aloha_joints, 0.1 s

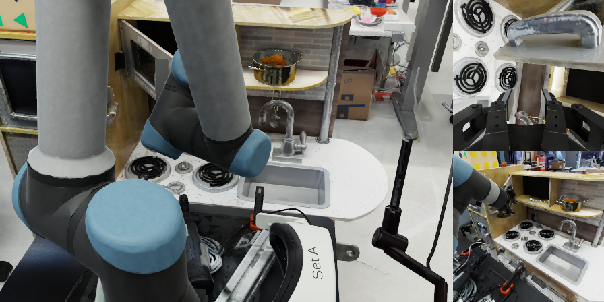R joints -205 -76 150 -209 -59 243, 504 48 319, 77 20 -61, 59 15 80, 34. Camera -378 -181 786, 81 15 -56, 18 -98 0
[-3.584, -1.326, 2.610, -3.645, -1.038, 4.250, 0.40]

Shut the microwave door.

[-3.507, -1.259, 2.682, -3.919, -1.178, 4.425, 0.46]
